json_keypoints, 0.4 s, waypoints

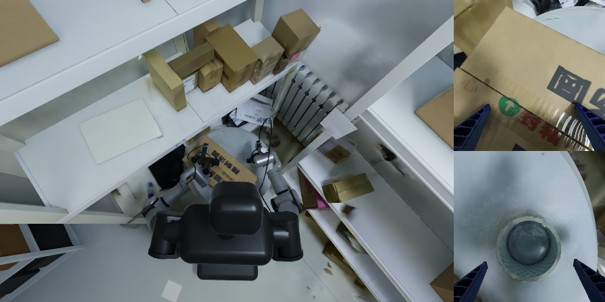R 446 -207 73, 34 5 -94, 13 -99 0, 102. L 422 128 188, 63 -7 -78, -13 -99 -2, 103. Camera 28 1 1475, 32 0 -95, 2 -100 0
{"right": {"points": [405.6, -213.1, 186.3, 438.0, -146.8, 73.6, 454.4, -267.8, 73.4]}, "left": {"points": [346.3, 135.8, 280.6, 413.7, 66.6, 186.4, 429.7, 188.9, 188.7]}}

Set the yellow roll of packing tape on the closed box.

{"right": {"points": [419.3, -211.5, 142.2, 443.7, -143.5, 28.4, 466.8, -264.2, 27.5]}, "left": {"points": [344.7, 137.4, 277.7, 411.0, 68.7, 182.3, 426.7, 191.1, 185.0]}}
